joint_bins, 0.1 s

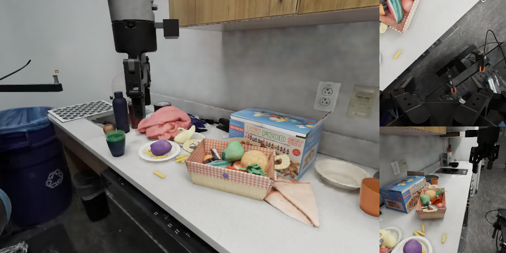R joints -200 -111 106 -85 -90 19, 367 11 315, 0 -1 -100, -62 -78 1, 85. Camera 167 -342 431, 63 68 -37, 73 -69 -2

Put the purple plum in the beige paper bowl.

141 146 121 117 128 130 255
